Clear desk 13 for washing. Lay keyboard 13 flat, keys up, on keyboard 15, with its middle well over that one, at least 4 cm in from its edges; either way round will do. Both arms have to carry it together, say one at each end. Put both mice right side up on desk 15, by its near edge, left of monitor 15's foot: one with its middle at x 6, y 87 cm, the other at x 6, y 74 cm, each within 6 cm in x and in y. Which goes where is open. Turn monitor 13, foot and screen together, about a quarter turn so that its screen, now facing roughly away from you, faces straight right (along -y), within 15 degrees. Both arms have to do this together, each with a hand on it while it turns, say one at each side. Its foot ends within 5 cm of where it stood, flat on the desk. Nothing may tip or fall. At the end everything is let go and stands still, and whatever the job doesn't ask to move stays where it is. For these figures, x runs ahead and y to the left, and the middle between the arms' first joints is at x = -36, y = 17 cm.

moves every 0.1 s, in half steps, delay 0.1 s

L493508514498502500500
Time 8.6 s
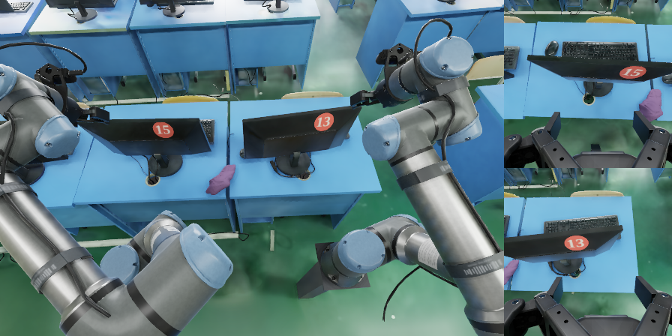C559 R586645391495588548600502506088 L381647380498589545600499507087

L486516530
L470534560494504499500
L460544580491506498500
L445564606487510497500
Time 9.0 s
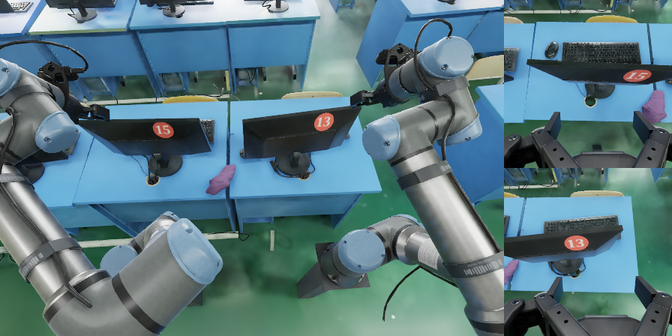C559 R586645391495588548600502506088 L378651386499590543600499505087

L440570619485510499500
L433578627485510499500
L433580627485510499500
L432586623487512499500
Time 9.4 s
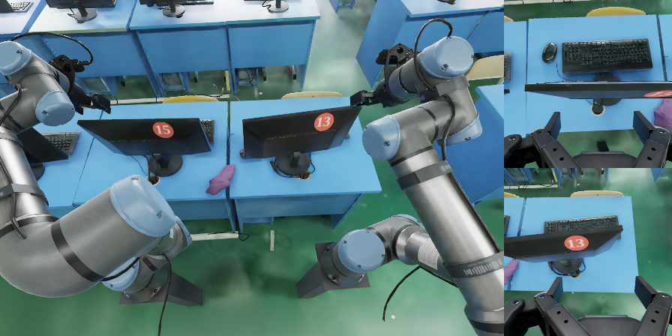C559 R586645391495588548600502506088 L367664408502594535600498499087

L434590622488512501500
L432598613488512501500
L433604608488512501500
L431614599488514501500
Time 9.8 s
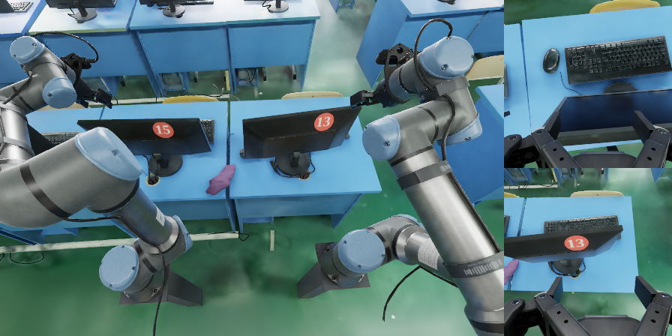C559 R586645391495588548600502506088 L354681429505596527600497492087

L432618594488514501500
L431624586488512501500
L432624584488512501500
L433628580488512501500
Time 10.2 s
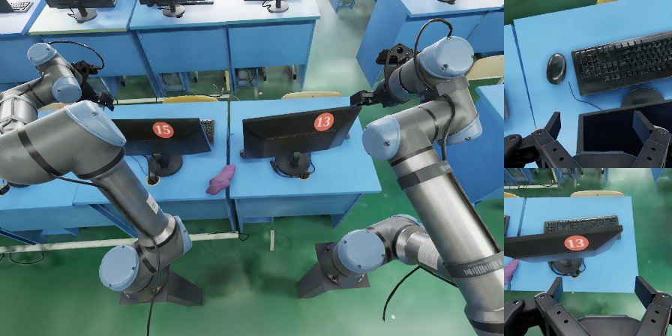C559 R586645391495588548600502506088 L341703446507598519599496484087

L433628578488514501500
L432634576490514500500
L434634573490514500500
L437636560494512501500
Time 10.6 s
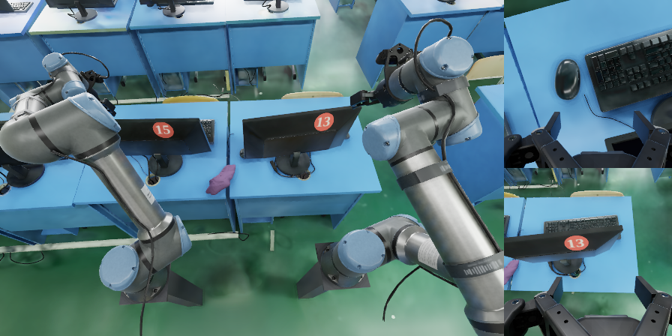C559 R586645391495588548600502506088 L328730462508599511597495475087

L439638548498510502500
L451622529504508501500
L461606519504506501500
L480574510
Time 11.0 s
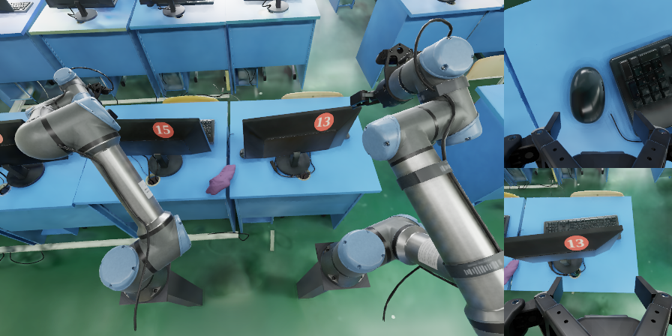C559 R586645391495588548600502506088 L319750468507599510595496470087

L491556508
L497526505
L500512502
hold
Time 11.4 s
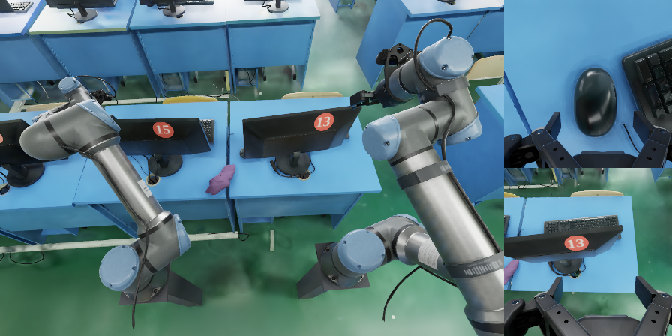C559 R586645391495588548600502506088 L317759469507599511595496469087

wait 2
L500512502500502502500
L501522504
L503536503
L505542503500502500500
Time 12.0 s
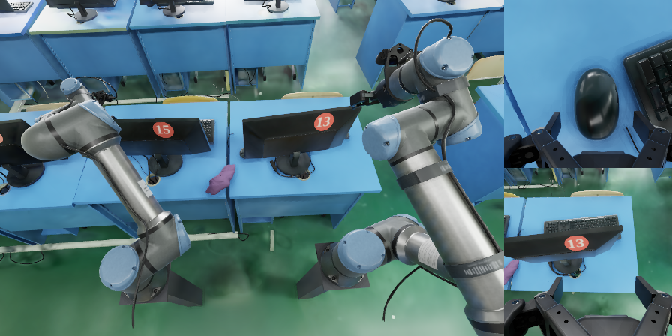C559 R586645391495588548600502506088 L317762470507599511595497468087

L503540505
L503538503
L503528503
L501520504
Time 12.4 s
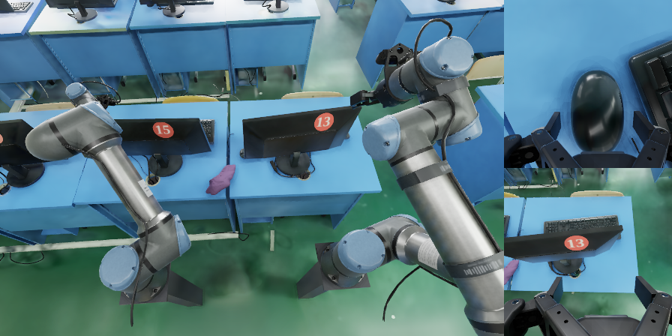C559 R586645391495588548600502506088 L318768470507599511595497468087

L500510502500500500460
L500504502500500500460
L500498502500500500460
L500498500500500500460
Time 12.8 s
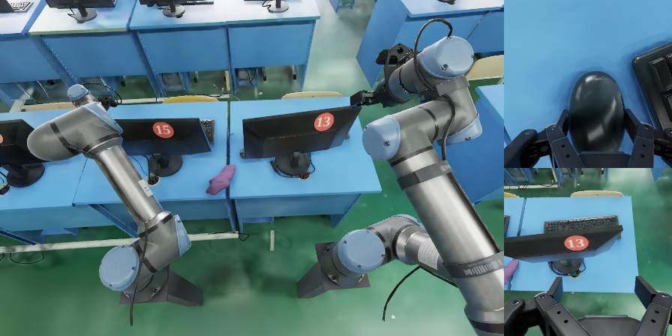C559 R586645391495588548600502506088 L318770471507599511595497468068

L500500500500500500460
L500500500500500500460
hold
L500484498
L497468497
L494434483496500499490
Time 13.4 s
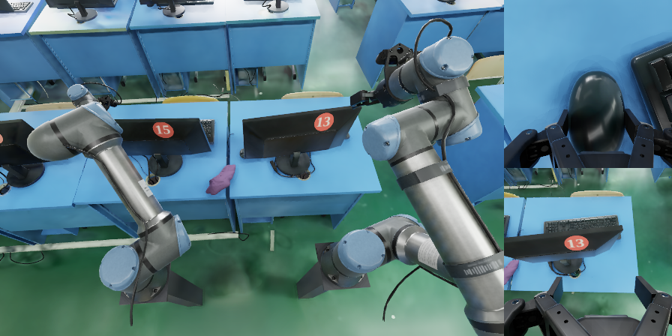C559 R586645391495588548600502506088 L318769471507599511595497468068

L492414471492502500490
L487394448485502499490
L481386432483504497490
L467400405485502495490
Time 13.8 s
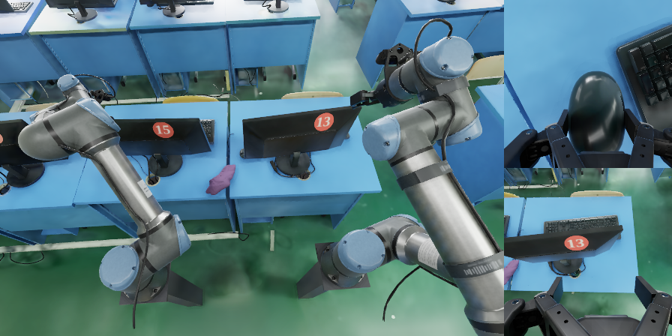C559 R586645391495588548600502506088 L316752462508600503594493467068

L460418390491502494490
L458452372496502493490
L465470366499502494490
L477498362503500497490
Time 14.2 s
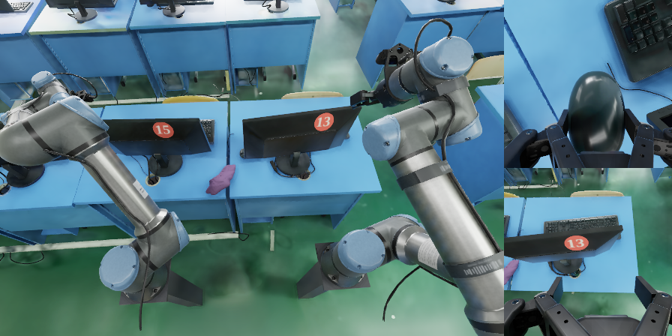C559 R586645391495588548600502506088 L310741443512599498593488466068

L489514361506500501490
L499534363509500502490
L502544367509498504490
L503556372509498506490
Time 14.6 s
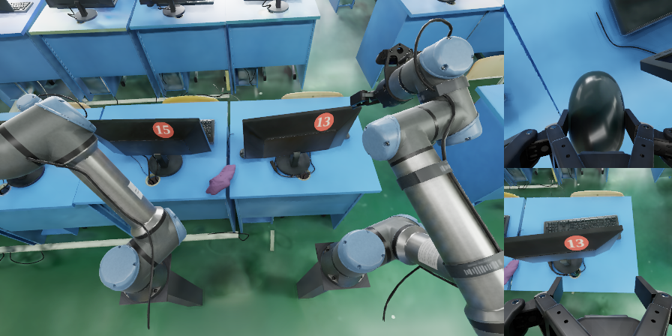C559 R586645391495588548600502506088 L308745418512599502593490465068

L502564375511496506490
L501566389509498504490
L499566400509496504490
L499558431505498503490
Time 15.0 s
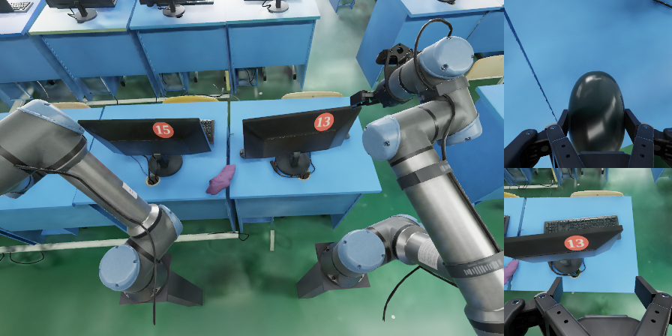C559 R586645391495588548600502506088 L309757396508599508594495467068

L499554449505498503490
L499544476
L501542484
L501530496
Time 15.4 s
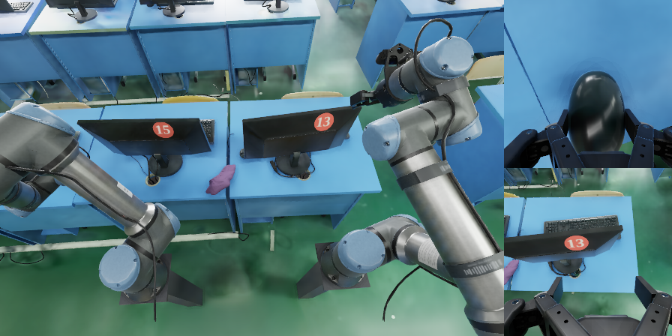C559 R586645391495588548600502506088 L309766388507599511595497468068

L501526496
L500514498
L500508498
hold
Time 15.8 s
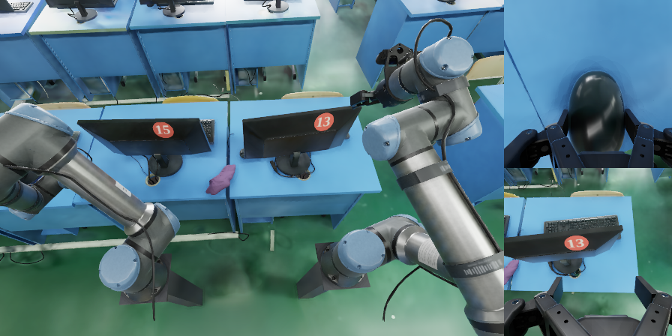C559 R586645391495588548600502506088 L309770387507599511595497468068

hold
hold
L500498500500500500520
L500498500500500500520
L500480498500500500520
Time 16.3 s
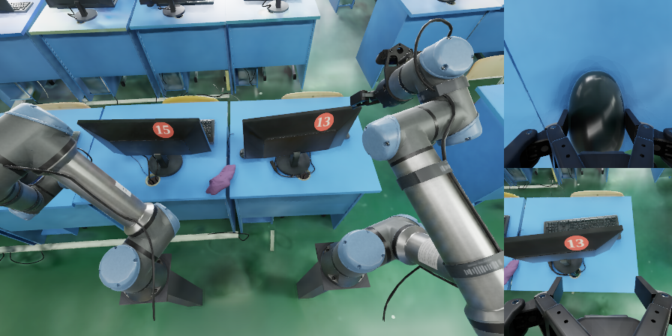C559 R586645391495588548600502506088 L309770387507599511595497468072

L499464496500500500512
L510430492502502502500
L522412489502506502500
L556392486503512505500
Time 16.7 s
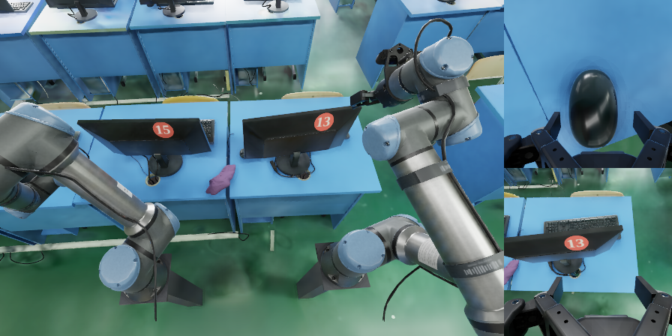C559 R586645391495588548600502506088 L310762386507599511594497467088

L585390484504518507500
L614392486504522509500
L618396489504524509500
L626400498502524510500
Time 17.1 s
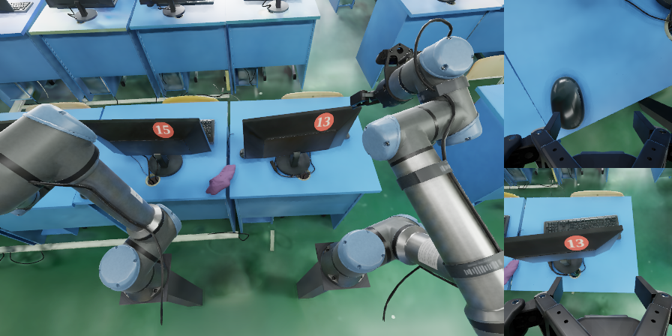C559 R586645391495588548600502506088 L325743384504599513590502457088

L625400502502524510500
L629404509500524510500
L629404511500522510500
L630408513500522510500
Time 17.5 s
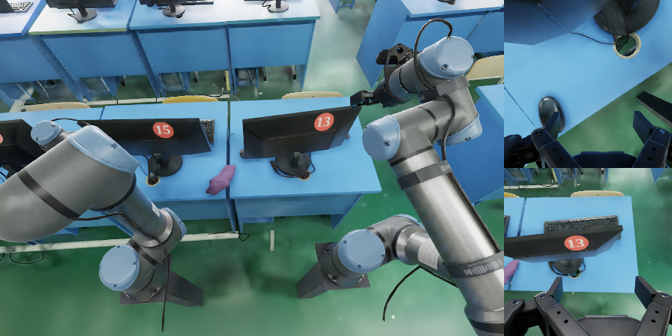C559 R586645391495588548600502506088 L348725384499599514582508443088

L630406513500522510500
L630408517500524510500
L629406519499524513500
L629408521498524511500
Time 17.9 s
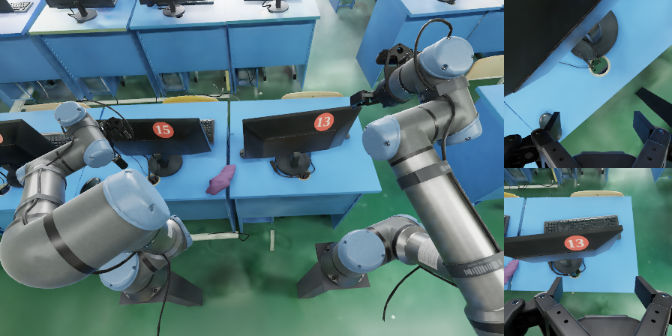C559 R586645391495588548600502506088 L372708387495599514572513432088

L629408521498524511500
L632412525500524510500
L633414529501524512500
L635422539498524511500
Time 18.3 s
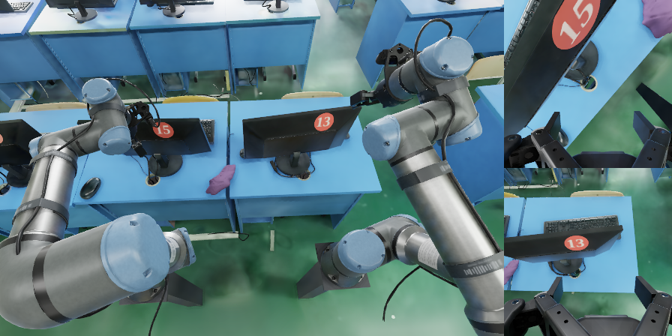C559 R586645391495588548600502506088 L396692391490599514560517422088

L636428544496524511500
R505508513497498503500 L639446556496526509500
R510516529495498505500 L640458562496526509500
R521532559490496512500 L638482573494528509500
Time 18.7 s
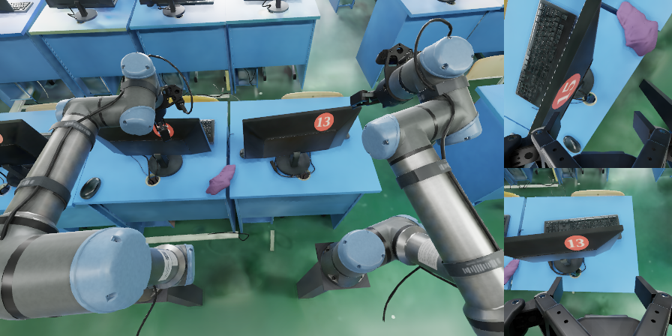C559 R586646392494588547600503506088 L421680400486598514546519413088

R527544576489494515500 L639496577494528509500
R536564603484492522500 L634524580492528510500
R541576614483492524500 L628540581491528508500
R547586625482492528500 L615564588491530508500
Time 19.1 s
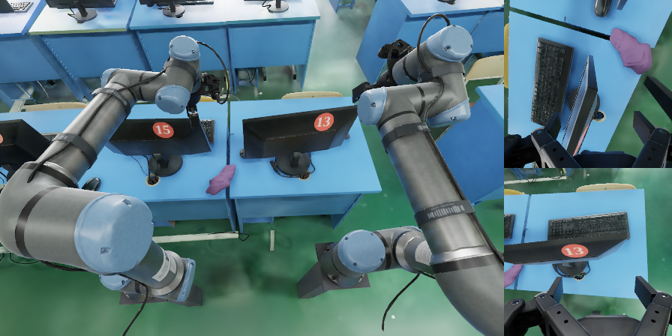C559 R591655407483590539598515509088 L446681414483598512528517406088

R546588621482490528500 L604574592491530508500
R544594619484490528500 L590588597492530510500
R542598618484490530500 L585590600492530510500
R538606611484490530500 L579596600491530508500
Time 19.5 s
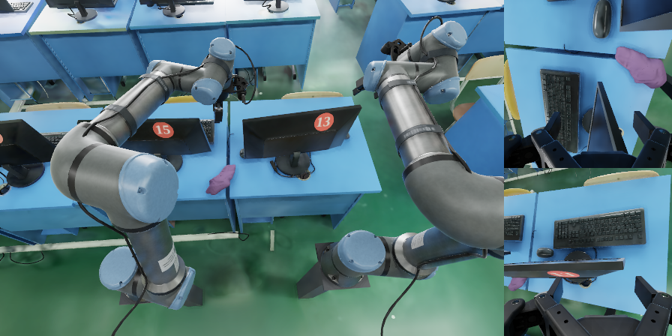C559 R599671429464589527593533512088 L464695431480597510509512401088

R537612605482490530500 L577598600491530508500
R532624591484488530500 L576600598491530508500
R530632584484488530500 L578602596492530510500
R529640569486488530500 L579604592494528509500
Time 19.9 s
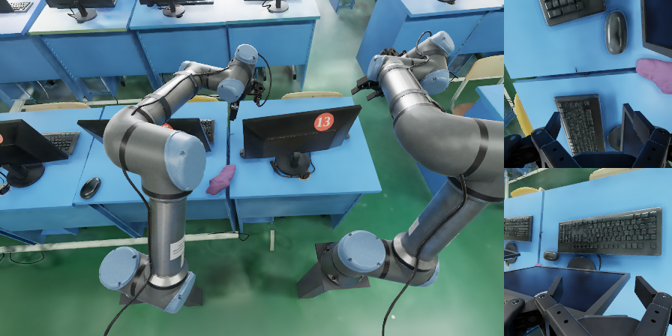C559 R605692447446583515584552514088 L478713449477597509490507401088

R528642564485490528500 L581604591494528509500
R526646556487490527500 L580608587494530509500
R526646554487488527500 L580610585494530509500
R525644548487488525500 L573618572498528511500
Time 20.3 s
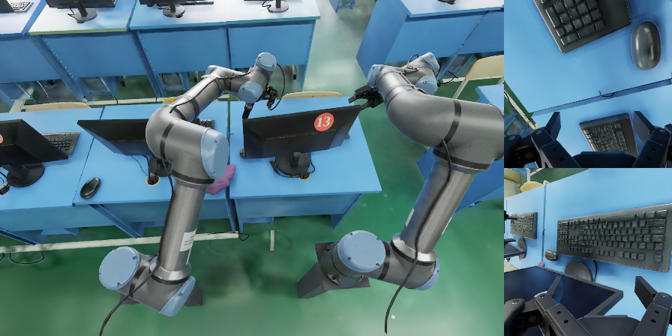C559 R611721460430571502571569514088 L494735468472595510469501405088

R522640544489490523500 L568616561502526510500
R515622532491494516500 L551608538502522508500
R509606523495496513500 L536596525503516503500
R504572509497498507500 L517570511500508502500
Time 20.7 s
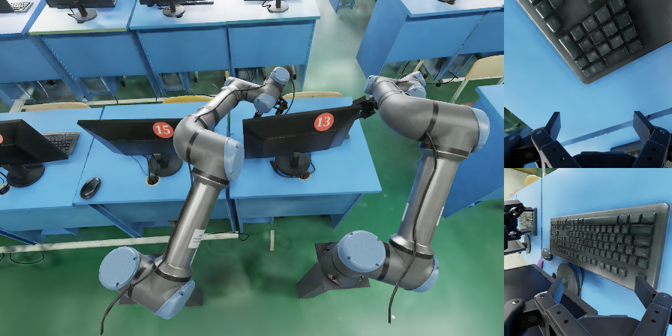C559 R613742466423563495562577514088 L504753476469594515457500410088

R503554505 L509552504
R502526502 L504526499
R502516500 L502510500
hold
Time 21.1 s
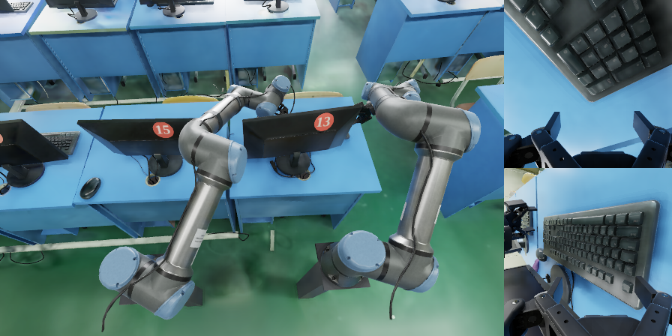C559 R614751467421561494560579513088 L505761477469594516455500411088

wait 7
R500512498 L502512500
R499524496 L503524497
R499540494 L503540495
R499546496 L503548495
